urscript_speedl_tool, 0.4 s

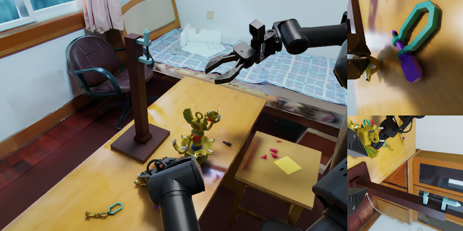R 139 449 822, -84 37 -39, -48 -19 86, 58. L -99 726 590, -40 65 65, -85 0 -53, 7. Camera 760, 0 61 79, 100 0 0

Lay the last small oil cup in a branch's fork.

speedl(in_tool([0.000, 0.000, 0.000, 0.00, 0.00, 0.00]), a=5) # right
rq_move(117) # right
speedl(in_tool([-0.102, -0.003, -0.090, -0.03, 0.00, -0.01]), a=5) # left
rq_move(255) # left
